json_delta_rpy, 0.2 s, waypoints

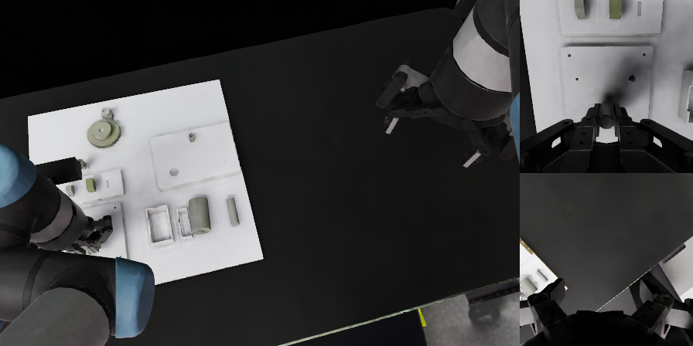R 334 -251 306, 1 1 -100, -67 -74 -2, 85. L 409 227 45, 1 0 -100, -3 -100 0, 15. Camera 149 4 760, 40 -11 -91, -26 -96 0

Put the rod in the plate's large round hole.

{"left": {"position": {"x": -2.1, "y": 0.2, "z": -0.5}, "rotation": {"roll": -0.1, "pitch": -0.1, "yaw": 0.0}, "grip": 0.00}}
